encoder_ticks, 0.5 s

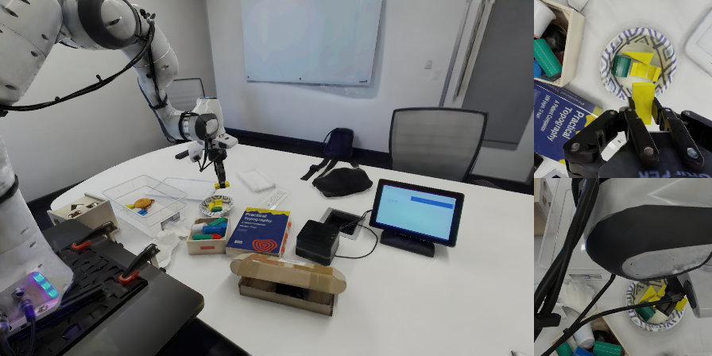R joints 0 44 2 -106 -8 152 48, 635 25 132, 1 -2 -100, 66 75 -1, 28. Camera -65 -626 639, 76 46 -46, 51 -86 -3
2047,2548,2073,842,1960,3772,2596,28

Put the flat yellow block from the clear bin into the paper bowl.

2031,2607,2084,896,1978,3767,2589,0
